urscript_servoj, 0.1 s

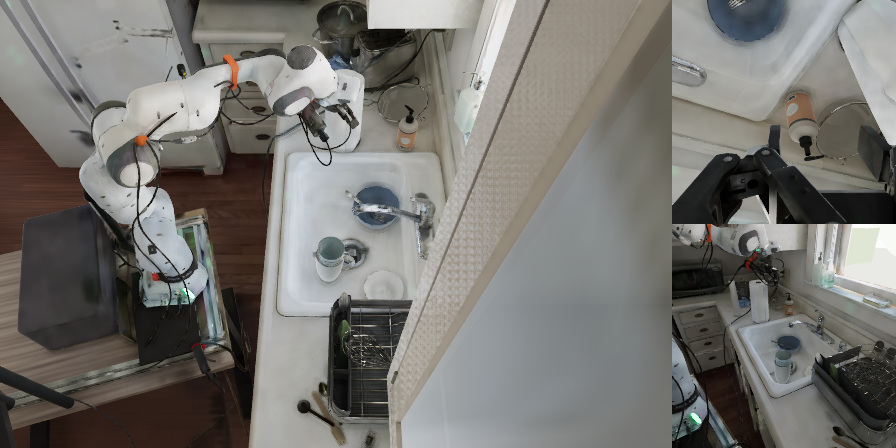R joints -1 -8 14 -115 9 134 -3, 611 158 334, 42 18 -89, -23 97 8, 56. Camera 282 -795 1399, 15 49 -86, 96 -29 0
servoj([-0.0205, -0.1395, 0.2382, -2.0046, 0.1567, 2.3407, -0.0542])
rq_move(87)

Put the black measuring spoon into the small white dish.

servoj([-0.0417, -0.2506, 0.1824, -2.1520, 0.2152, 2.3584, -0.1211])
rq_move(86)
